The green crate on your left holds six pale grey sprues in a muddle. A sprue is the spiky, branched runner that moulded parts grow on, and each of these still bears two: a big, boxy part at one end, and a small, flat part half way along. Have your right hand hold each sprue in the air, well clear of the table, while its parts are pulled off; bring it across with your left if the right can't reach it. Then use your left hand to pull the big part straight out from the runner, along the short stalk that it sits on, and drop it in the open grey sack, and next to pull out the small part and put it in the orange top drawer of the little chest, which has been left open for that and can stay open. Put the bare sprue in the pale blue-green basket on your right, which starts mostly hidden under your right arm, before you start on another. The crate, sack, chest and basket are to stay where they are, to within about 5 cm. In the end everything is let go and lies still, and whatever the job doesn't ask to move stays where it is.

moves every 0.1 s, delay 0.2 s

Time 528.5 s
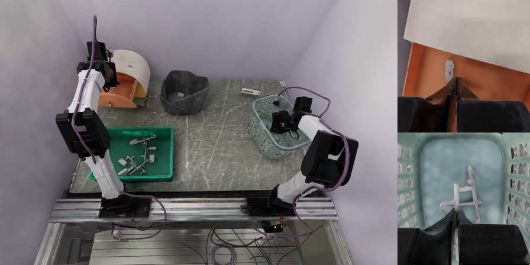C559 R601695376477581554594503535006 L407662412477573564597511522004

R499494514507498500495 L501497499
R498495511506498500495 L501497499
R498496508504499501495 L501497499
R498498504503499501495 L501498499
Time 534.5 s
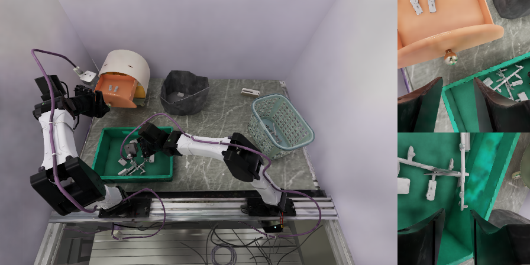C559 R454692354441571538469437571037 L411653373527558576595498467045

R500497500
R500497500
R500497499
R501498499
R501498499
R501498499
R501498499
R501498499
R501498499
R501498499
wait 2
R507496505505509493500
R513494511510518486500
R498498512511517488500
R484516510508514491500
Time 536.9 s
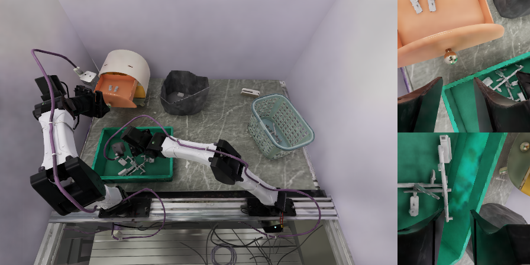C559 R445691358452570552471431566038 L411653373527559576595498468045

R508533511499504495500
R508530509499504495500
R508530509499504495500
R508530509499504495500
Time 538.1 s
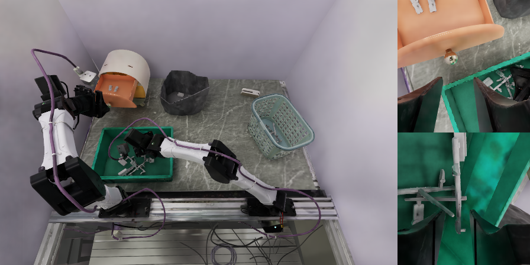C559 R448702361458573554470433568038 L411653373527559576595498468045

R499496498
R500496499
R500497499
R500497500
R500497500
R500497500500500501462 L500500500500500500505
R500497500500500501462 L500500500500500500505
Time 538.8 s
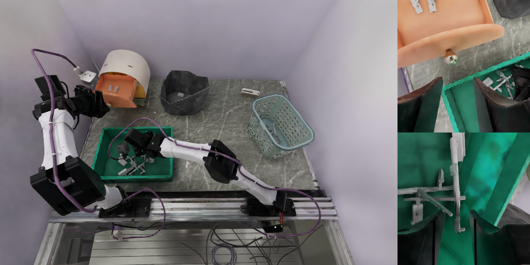C559 R448701361458573554470433568038 L411653373527559576595498468045

R500497499500500501475
R500497500500499501495
R500497499500499501495
R500497500500499501495
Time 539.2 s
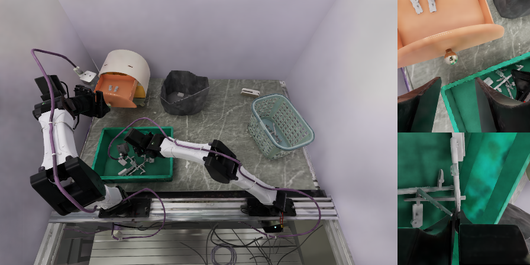C559 R448701361458573554470433568006 L411653373527559576595498468049

R501495498500499500495
R502492497
R504486495499499499495
R506480495
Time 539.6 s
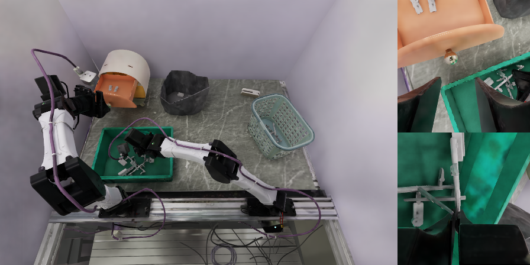C559 R448701361458573554470433568006 L411653373527559576595498468049

R509474493
R510470492499500498495
R504457494501500505495
R497446496504501512495
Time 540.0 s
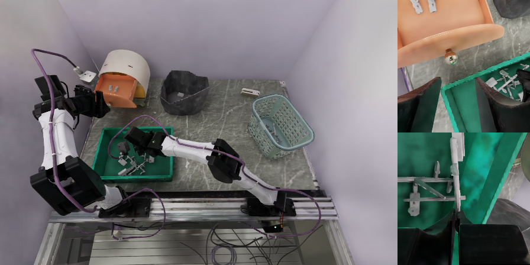C559 R450696361458573554470433568006 L411653373527559576595498468049

R503432499508502523495 L501499498498499498500
R510420500511502532495 L502498497497498497500
R532417503513504539495 L514495490490495490500
R543412509516505547495 L525496484483492484500
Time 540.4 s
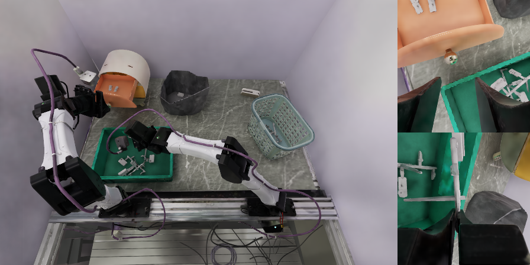C559 R453682359453568556477429566006 L411653373527559576595498468049

R555419517517505551495 L547488480474489473500
R563426526517505553495 L565483478467487466500
R563446533516505548495 L582478482462487459500
R562462533514505543495 L589477485458486455500
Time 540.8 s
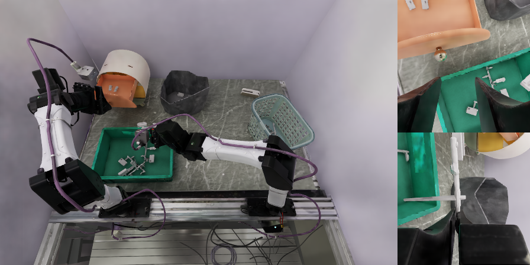C559 R472662358436541565506418557006 L417647371530563572595484474049

R548481528511504531495 L593482493455486453500
R537494523507503522495 L596485499453487451500
R517495514505500514495 L593493504454489453500
R505495507504499509495 L589497507456491457500
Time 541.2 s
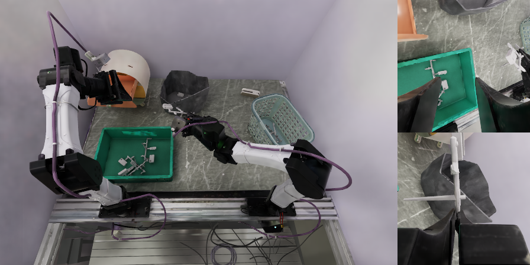C559 R496655369435511575539420546006 L442638371549568554584446493049

R496493502503497507495 L573502504463493466500
R494495501502497505495 L559503503471496474500
R495499501501498503495 L537499502483497483500
R496501501 L522498501490498488500
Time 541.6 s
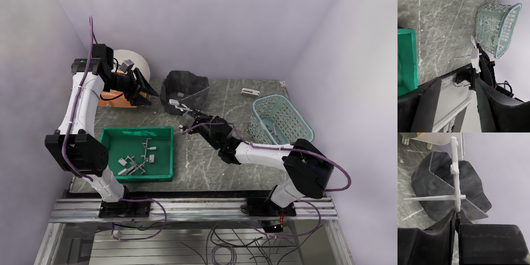C559 R500654371435503576547423543006 L468639373571564530558423527049

R497502501 L512500500493499492500
R497502501 L509503499495501494500
R497503501 L508504498496501495500
R498505501 L508504498496502496500
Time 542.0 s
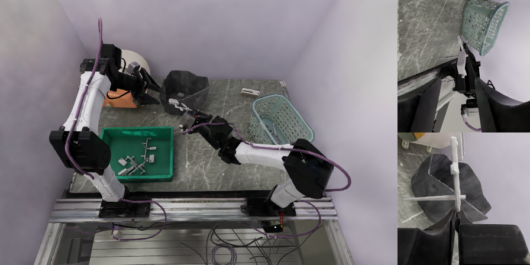C559 R499653371435502576547423543006 L471638374574561529552421533049

R498506501 L507505498496502496500
R499508501 L505503499498502497500
R499509502 L503502499
R499509502
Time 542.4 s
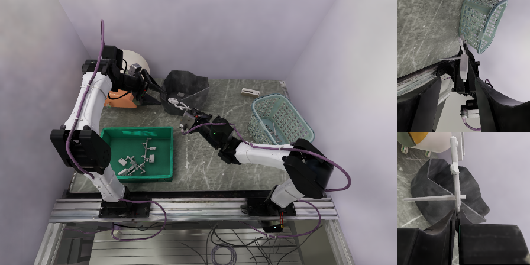C559 R499652371434500575549423542006 L473639374576559526549420535049

R500506501
R500502500
hold
hold
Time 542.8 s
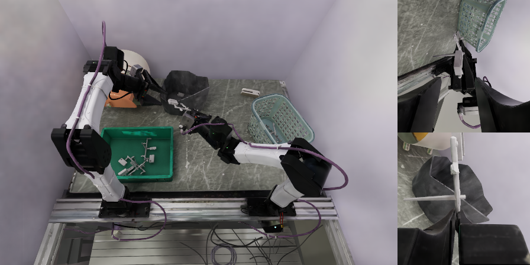C559 R499654372434502575547423543006 L473639374577558526549420535049

L504501505500499498500
L509502511501498496500
L514509512500498496500
L517513512499499497500
L517513509
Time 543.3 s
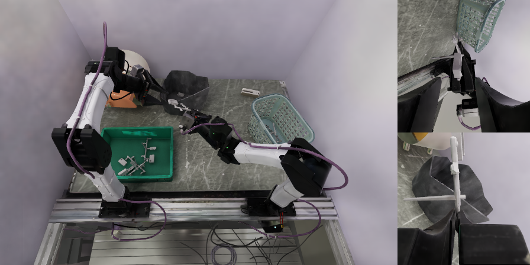C559 R499654372434502575547423543006 L475640375578557526547419535049

L517512508
L513510505500500500500
L510508503500500500500
L504503504
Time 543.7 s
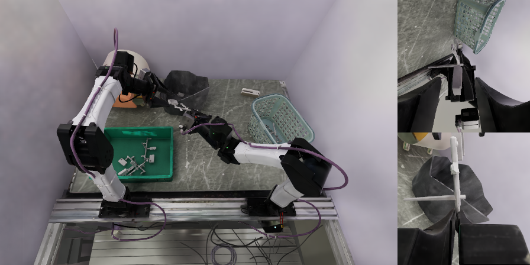C559 R499654372434502575547423543006 L481644376580556524546419537049

L500503504
L499502503
L499502503
L498502502
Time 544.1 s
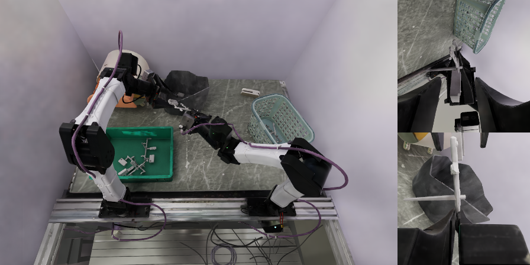C559 R499654371434502575547423543006 L483645376580555523545419536049

L498502502
L498502502
L499502502
L498502502
L498502501
L499502501
hold
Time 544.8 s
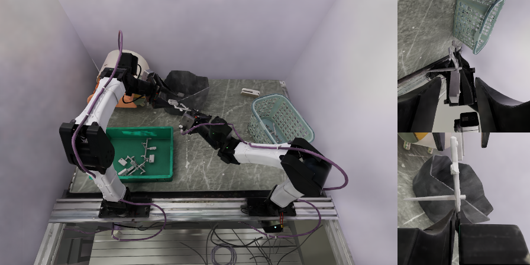C559 R499654371434502575547423543006 L483645377580555524545418536049

hold
hold
hold
L500499500500500500460
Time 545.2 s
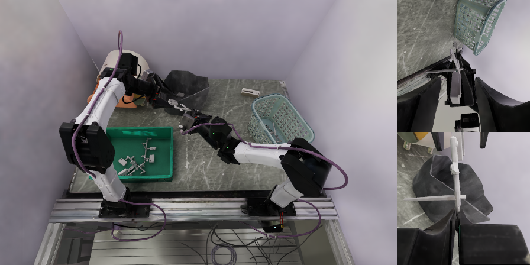C559 R499654371434502575547423543006 L483646377579556524546419536049

L500499500500500500460
L500499500500500500462
L500499500500500500489
L500499500500500500490
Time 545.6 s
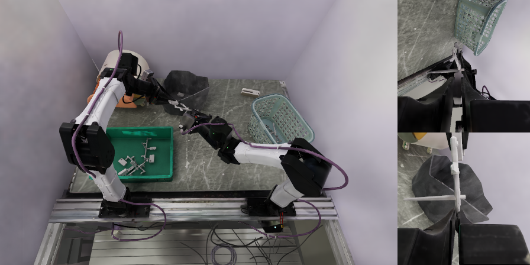C559 R499654372435502576547423543006 L483646377579556524546419537011

L500499500500500500490
L500499500500500500490
L499497502
L498495504502501500490
L495496509
L493496513
R499499500500499502495 L490498519504500501490
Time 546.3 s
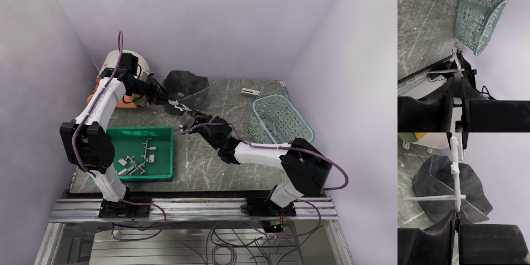C559 R499654372435502576547423543006 L483646377579556524546419537011

R499498500499499503495 L484500526506499503490
R497496498495499512495 L479504542513496511490
R496494497490499520495 L474507555518493518490
R497492498483500534495 L480510567526491529490
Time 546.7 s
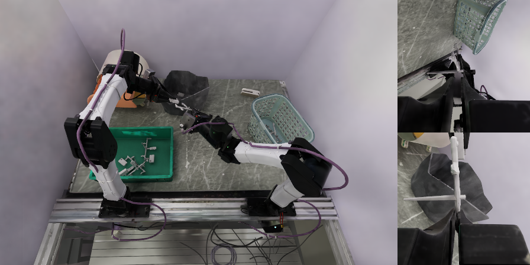C559 R499655372435503576548424544006 L482647381580556522546420538011

R498491499478500543495 L484511577533489537490
R500493499473501551495 L491516586540488544490
R501494501470501555495 L499522590544488548490
R503497503468502558495 L504530586542489547490
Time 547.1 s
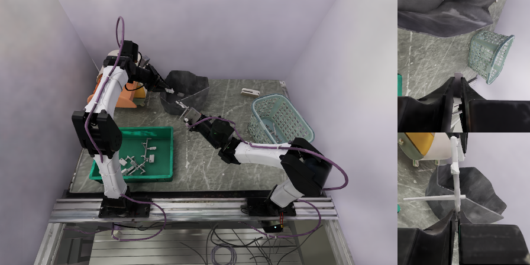C559 R498653371434496575565446554006 L476651400561567542562426527011

R504500505466502558495 L505532583541489545490
R504506506468503553495 L503532568533491537490
R504513507469503548495 L502532554526493531490
R504517507475503536495 L499520537518495521490
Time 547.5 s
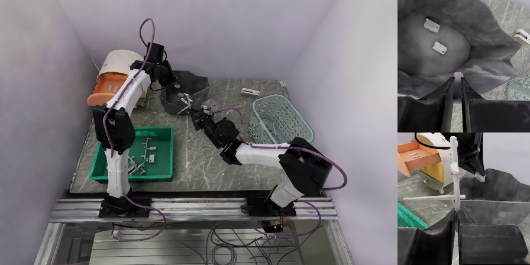C559 R498649370439484578579502562006 L482664420531568567587452509011

R504518507480503527495 L497508525513496513490
R504516507487503516495 L495496515509497508490
R504514507492503509495 L495490511508498505490
R503515507495503504495 L497491508506499503490
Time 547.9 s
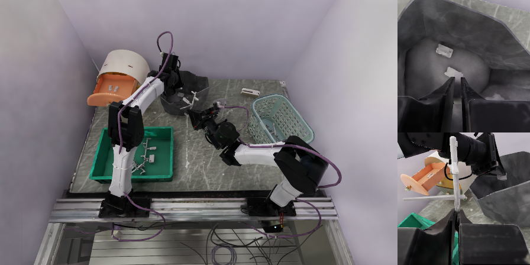C559 R498650370445482582571541557006 L484675429516564575595469506011

R503516507496504501495 L498492507505499502490
R503517507496504499495 L499493506505500502490
R504517507497504499495 L499493506505500502490
R503515506497503498495 L499493505504500502490
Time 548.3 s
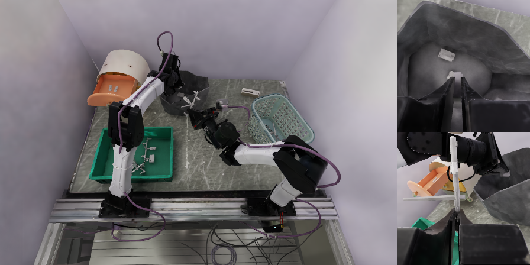C559 R498649370446481582568548555006 L484674430514562577595470507011

R503510504 L499495503503500501490
R502503502 L500497501
L501498500
L501498499
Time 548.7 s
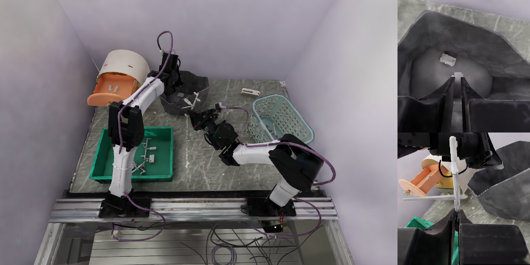C559 R499654372449484584570549552006 L483673432513560579596472506011

L501498498
L501498498
L501498498
L500496499
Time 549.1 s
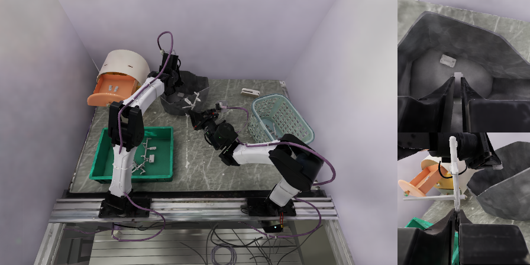C559 R499654372449484585570549552006 L483674432513560579596472505011

L500495500
L500495500
L500495500500500500538
L500495500500500500538
L500495500500500500534
L500496500
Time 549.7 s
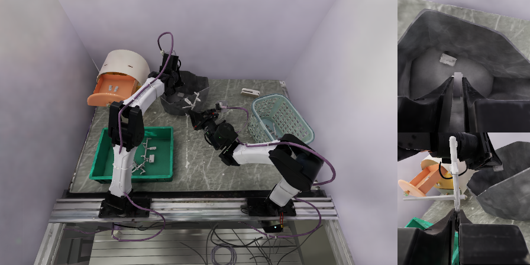C559 R499654372449484585570549552006 L483674432513560579596472505030

L500496500
L500496500
L500497500
L502493491497500496500
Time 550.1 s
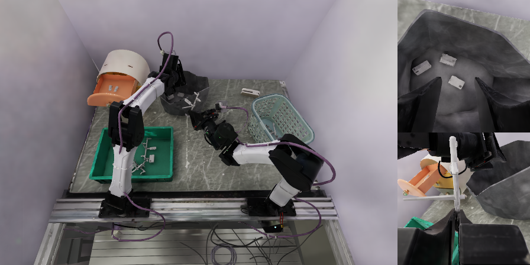C559 R499654372449485585571549551006 L483673432513560579596472505048

L505489482494500492500
L509475463491500482500
L513459448489499473500
L513450429486499464500
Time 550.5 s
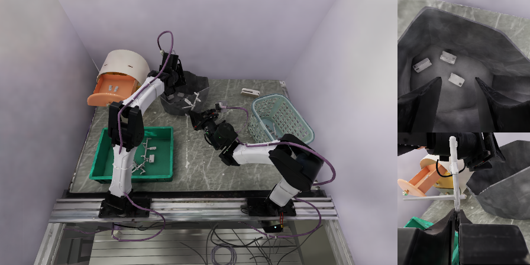C559 R499654372449485585571549551006 L483673430514562577595471507048

L512449418483498458500
L510461415480498457500
L508472418477498458500
L506480425477498459500
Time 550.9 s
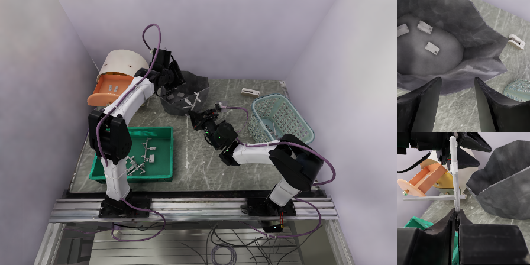C559 R499654372449485585571549551006 L487655410532561573583445510048

L507482428477498460500
L510488440480499465500
L512489453485499469500
L517500477490499478500
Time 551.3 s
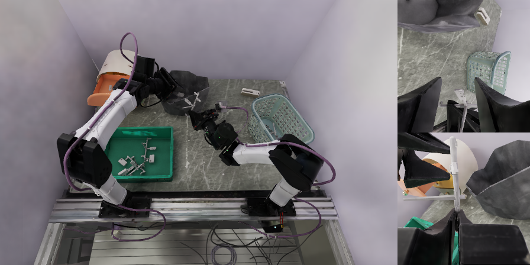C559 R499654372449485585571549551006 L488645384553557563555421526048

L519513495493499485500
L522519509495500491500
L524523514496502494500
L521527514495502497500
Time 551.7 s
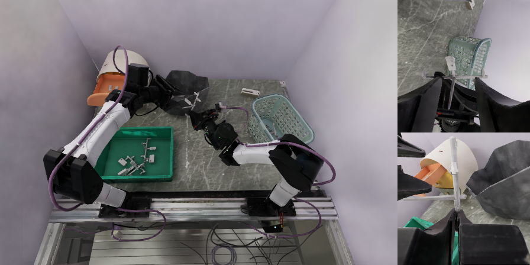C559 R499654372449485585571549551006 L490642378560552561542415532048

L516529512494502498500
L510521509496501498500
L507513507498500498500
L505510505
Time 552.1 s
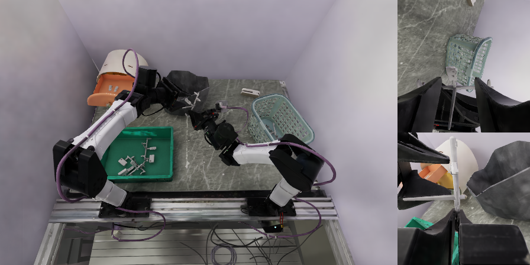C559 R499654372449484585570549552006 L495647381562553558541415534048

L505510505
L504511505
L504512505
L503512504
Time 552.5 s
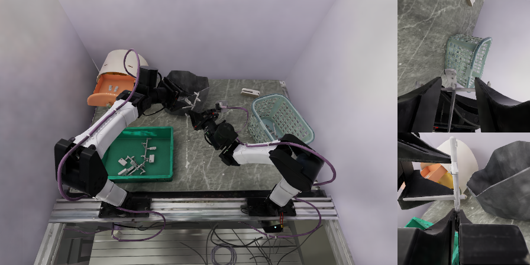C559 R499654372449484585570549552006 L496647381562552559540415533048

L502511502
L501509499
L501504498
L500501498
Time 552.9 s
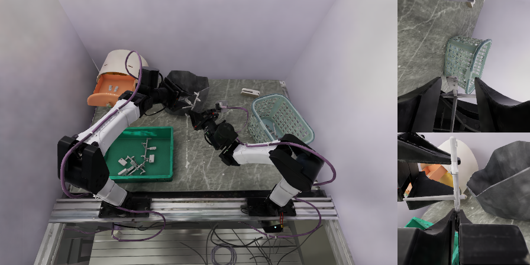C559 R499654372449484585570549552006 L496650382562553558539415535048

hold
hold
hold
L500500498500501500460
L500500499500501500460
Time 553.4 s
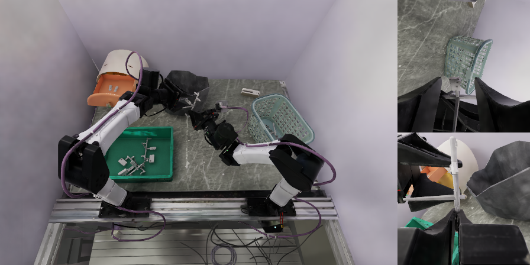C559 R499654372449484585570549552006 L496650382562553558539415535048

L500500499500500500464
L500499500500500500488
L500499500500500500488
L500499500500500500488
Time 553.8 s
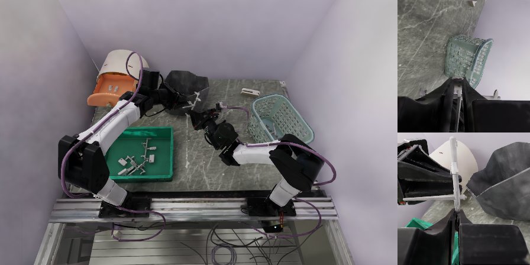C559 R500653372449484585571549551006 L497650382562553558539415535013

L499496502501501500490
L498494504
L495493508502502499490
L492493511502502499490
R499503499 L488495514501503501490
R499504499499499499495 L482498518501502504490
R502515497494497494495 L466501519502502513490
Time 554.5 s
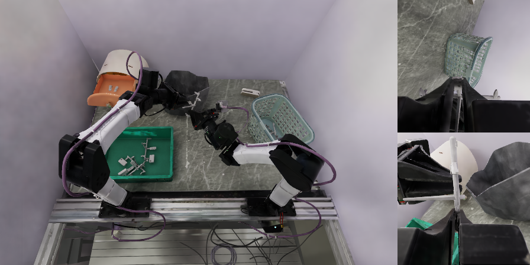C559 R500653372449484585571549551006 L497650382565552555539415535013

R506527495489496489495 L450504520503502522490
R524534487481493480495 L424499522506502536490
R545541483474493474495 L401492527511501547490
R570527480471493471495 L392487518510505556490
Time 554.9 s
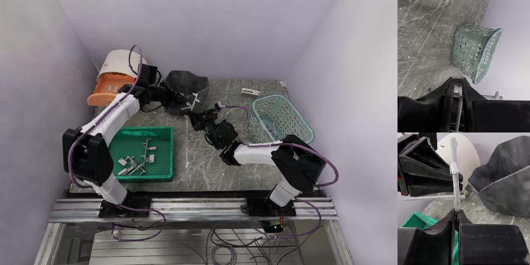C559 R500656370445492583571547552006 L489651386562560550550420533013

R581512476471491472495 L394491507507508561490
R588506473470490471495 L394496506504509563490
R588502472471489471495 L392499506502508563490
R587503472471489469495 L390500511501506561490
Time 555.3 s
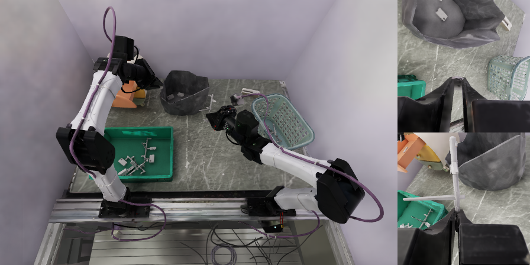C559 R525652367445520581580542544006 L462640397532571562583447518013

R587508469469488468495 L390498516502505558490
R588511468468489467495 L398501522502504551490
R589510468467489468495 L405502527503502544490
R590516470465490467495 L423511530504500534490
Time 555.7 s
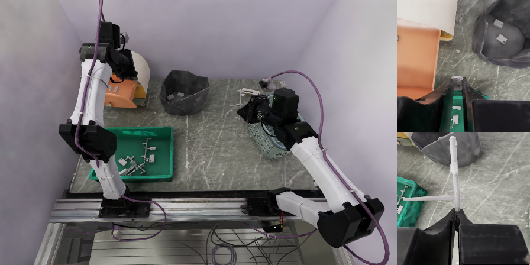C559 R555644365454549575589528536006 L434640403498575566599493511013

R592518471464491467495 L437518532506499525490
R591526475463492466495 L457531525503499517490
R592530478463493465495 L470540518501499511490
R579544483464494469495 L479534511500498508490
